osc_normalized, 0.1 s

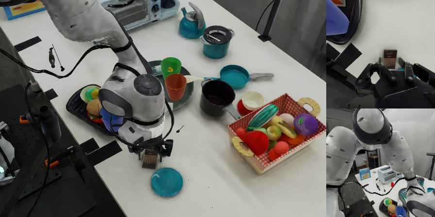R 410 -259 11, 0 0 -100, 73 -68 0, 64. Camera 102 -756 982, 37 51 -78, 81 -58 0

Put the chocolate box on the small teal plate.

[0.000, 0.000, 0.000, 0.000, 0.000, 0.000, -0.37]
